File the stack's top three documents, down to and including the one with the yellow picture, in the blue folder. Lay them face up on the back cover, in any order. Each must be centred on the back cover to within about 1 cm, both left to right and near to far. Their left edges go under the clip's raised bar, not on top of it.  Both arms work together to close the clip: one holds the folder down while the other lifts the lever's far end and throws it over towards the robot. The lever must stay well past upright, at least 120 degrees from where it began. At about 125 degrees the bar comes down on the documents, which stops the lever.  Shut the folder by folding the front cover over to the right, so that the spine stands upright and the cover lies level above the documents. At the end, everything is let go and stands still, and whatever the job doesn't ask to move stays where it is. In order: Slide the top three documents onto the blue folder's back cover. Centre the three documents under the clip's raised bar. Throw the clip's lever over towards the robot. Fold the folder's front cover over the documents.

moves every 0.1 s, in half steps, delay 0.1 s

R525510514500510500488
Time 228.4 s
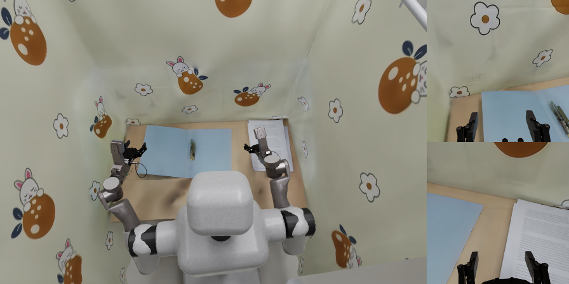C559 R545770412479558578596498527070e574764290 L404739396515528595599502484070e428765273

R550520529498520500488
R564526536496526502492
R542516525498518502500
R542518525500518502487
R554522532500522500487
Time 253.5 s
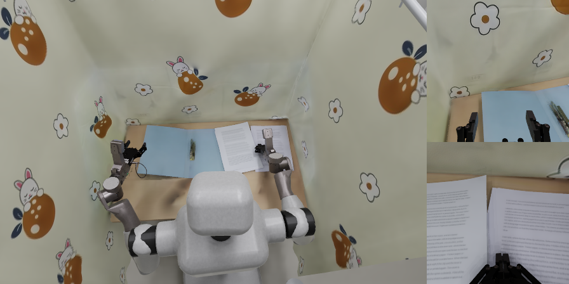C559 R558801427484564575599506515005e584761299 L404739396515528595599502484070e428765273

R481500491500498498512
R479500491500498498518
R480502493498498498512
R478504493501498490517
R478506495503498482512
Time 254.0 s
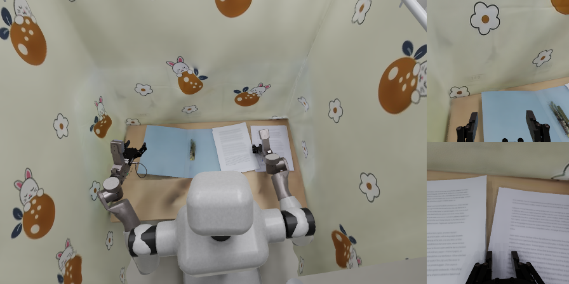C559 R556801426487564576599502516030e583762298 L404739396515528595599502484070e428765273

R476506494501496486518
R470508492498496496513
R468508492498496502519
R472504494500496504513
R472504496500496504517
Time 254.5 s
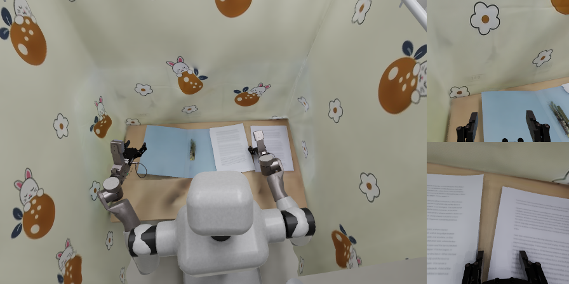C559 R553801425492564577598493516056e581762298 L404739396515528595599502484070e428765273

R472504496498496504511
R478504497498498504507
R484502497
R484502497
R486502497
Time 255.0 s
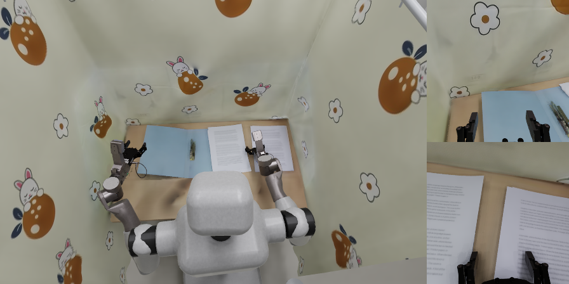C559 R551801425491564576598494517070e580762298 L404739396515528595599502484070e428765273

R486502497
R486502497
R486502497
R486502497
R486502497
R486502497
R486502497
R486502497
R486502497
R496486500
R506468502
R508468505
R505472510
R495482508506500502481
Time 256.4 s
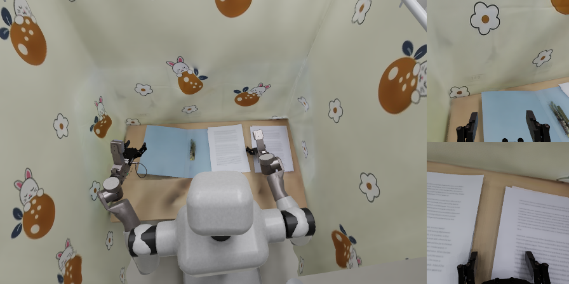C559 R552800424490566574598495518071e581762298 L404739396515528595599502484070e428765273

R490486507504502504481
R486488507504504504474
R485488509504504504483
R483488511504504504476
R483488511504504504484
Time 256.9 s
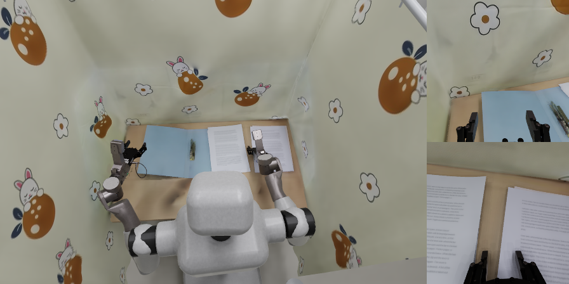C559 R550800424490566575599497515037e579763298 L404739396515528595599502484070e428765273

R479490511504502504477
R479490513504502502484
R477492515504504502480
R475492516504504504487
R483496513
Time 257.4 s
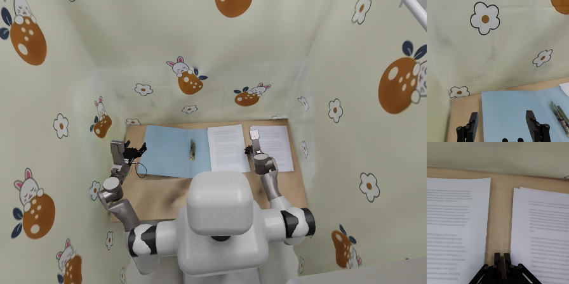C559 R545801425491566575599499513002e574764299 L404739396515528595599502484070e428765273

R493500512
R499504510
R497504508
R484498503504502500500
R468494496502504500500
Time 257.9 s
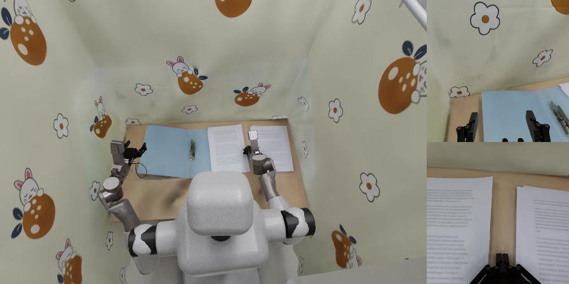C559 R544803426491565575599500512000e573764300 L404739396515528595599502484070e428765273

R460494491502506502500
R462494492
R470494494502504502500
R476494494
R480494497
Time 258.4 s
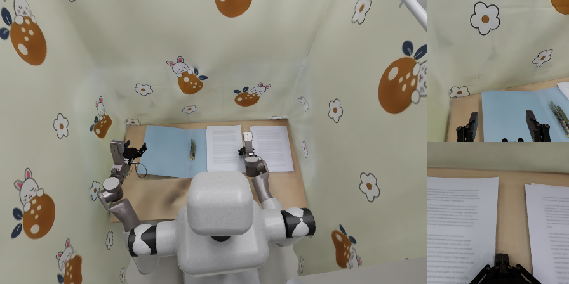C559 R538803424495565576600500507000e566765298 L404739396515528595599502484070e428765273

R484494499502502500500
R482494499e500500504
R480494499502502502500e504500506
R482494501
R490494501
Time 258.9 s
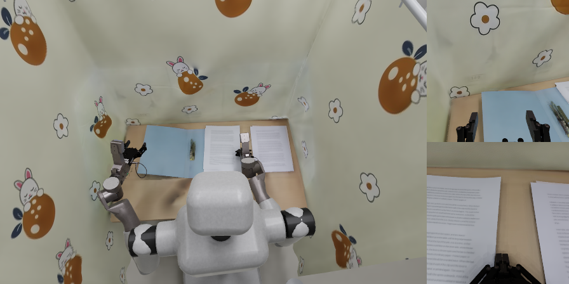C559 R534803423496565576600500505000e565765298 L404739396515528595599502484070e428765273

R494494504
R496494504
R496494504
R496494504
R496494504
R496496504
R498496504
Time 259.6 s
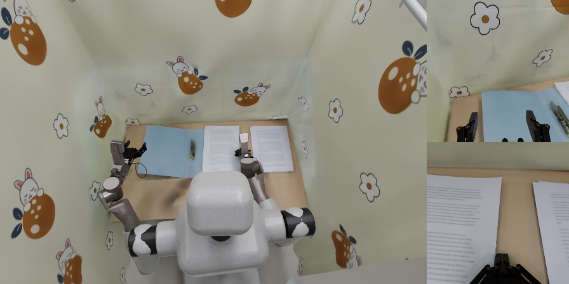C559 R533803423496565576600500505000e564765298 L404739396515528595599502484070e428765273

R500496502
R500496502
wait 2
R503498514
R508498529
R509498543
R509498547
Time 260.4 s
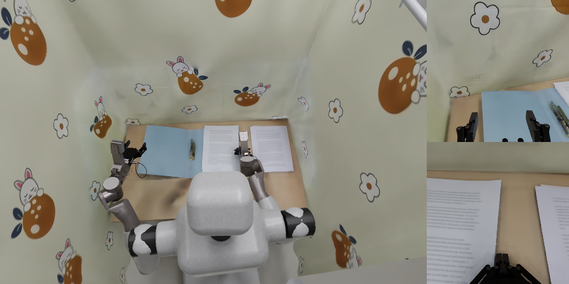C559 R533803426495564576600501506000e564765301 L404739396515528595599502484070e428765273

R506496532
R493498514500508500500
R482500501500512500500e481500509
R478500497500508500500e489498509
R482500497
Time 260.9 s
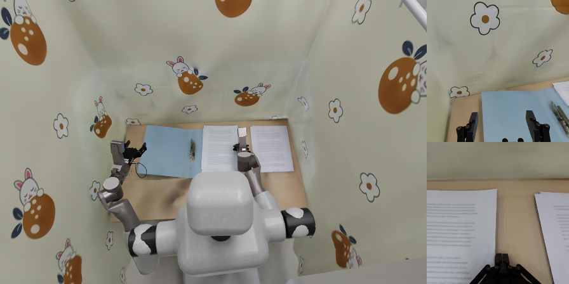C559 R532802431499564577600501500000e561765306 L404739396515528595599502484070e428765273

R486500499500502498500
R484502499
R486500499500502500500
R488500497e507498510
R486500499e511498513
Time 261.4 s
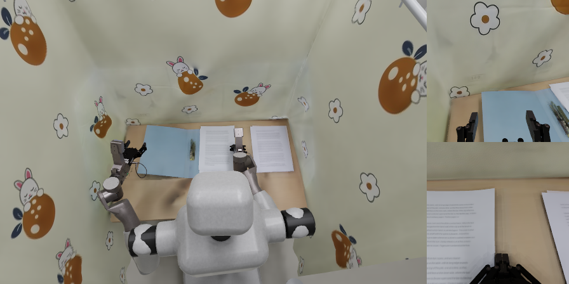C559 R527802430500564577600501499000e559765307 L404739396515528595599502484070e428765273

R494500500
hold
hold
hold
hold
hold
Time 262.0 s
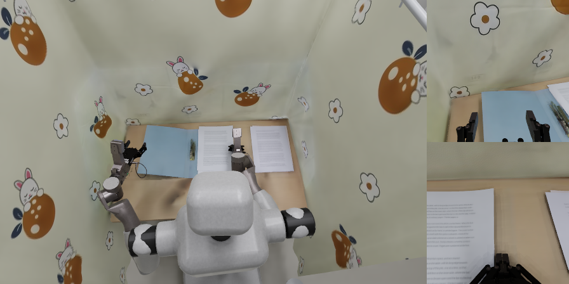C559 R525802430501564577600500499000e560764308 L404739396515528595599502484070e428765273

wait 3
R488502497
R478502493500498500500
R478502493
R484500495
R486498497e509498511
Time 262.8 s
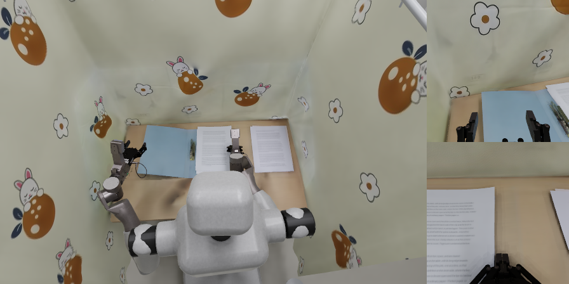C559 R523803429500564577600500499000e559764308 L404739396515528595599502484070e428765273

R482500497e509498513
R490498501
R488500499
R486500499
R484500499
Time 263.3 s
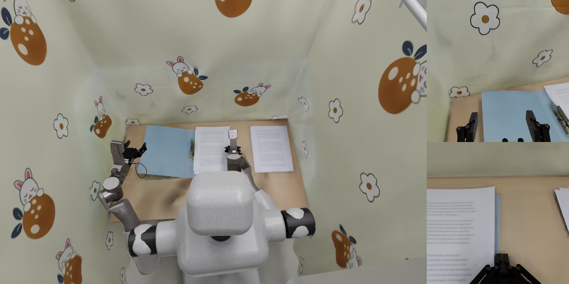C559 R520803428501564577600500499000e560764309 L404739396515528595599502484070e428765273

R490500501e509498511
R496500500e511498511
hold
hold
hold
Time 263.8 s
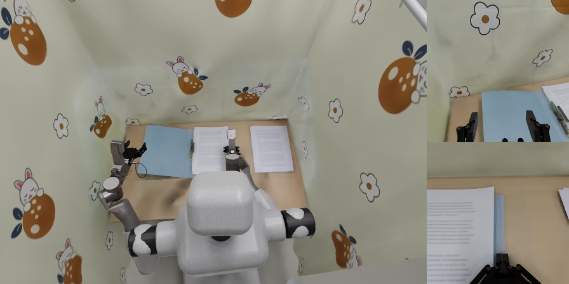C559 R518803428500564577600500499000e561764311 L404739396515528595599502484070e428764273

hold
R497488508500498500500 L522522501498512502491
R493476516500496500500 L542544501496526504491
R493472518 L542552499494526502493
R480478537502492502500 L538552500494524502489
R462486554502486502500e504480558 L546554501494526504490
R462488554502486500500e504478562 L542552499494524504494
